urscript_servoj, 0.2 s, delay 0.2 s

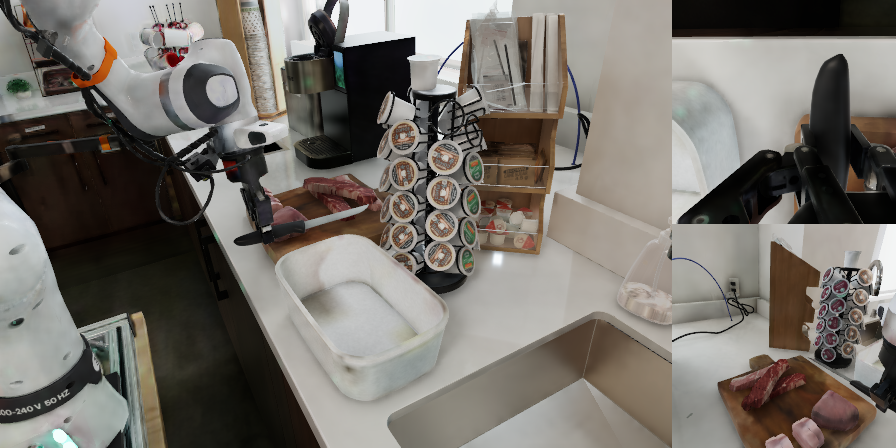R joints 21 -9 9 -152 -17 139 44, 359 170 85, 4 -21 -98, 1 98 -21, 28. Camera 199 -550 512, 34 80 -50, 90 -43 -8
servoj([0.3704, -0.1526, 0.1626, -2.6577, -0.2976, 2.4208, 0.7621])
rq_move(174)

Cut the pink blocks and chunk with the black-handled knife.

servoj([0.4740, -0.2945, -0.0300, -2.7970, 0.1714, 2.6471, 0.3105])
rq_move(255)
